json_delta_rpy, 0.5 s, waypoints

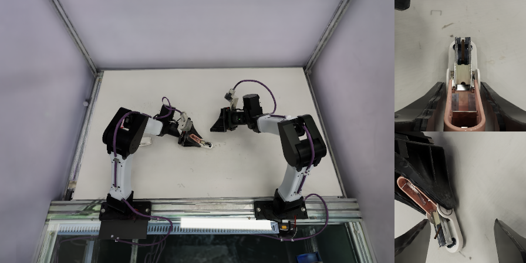R 346 -62 61, 24 87 -44, 54 -49 -68, 57. L 295 12 22, -27 -95 -17, -96 27 1, 27. Camera -161 10 946, 48 1 -88, 0 -100 -1

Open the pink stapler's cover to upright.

{"right": {"position": {"x": 47.9, "y": -22.2, "z": -4.0}, "rotation": {"roll": 14.9, "pitch": 37.2, "yaw": -10.6}}, "left": {"position": {"x": -0.7, "y": 0.1, "z": 0.2}, "rotation": {"roll": 0.3, "pitch": -0.2, "yaw": 0.3}, "grip": 0.20}}
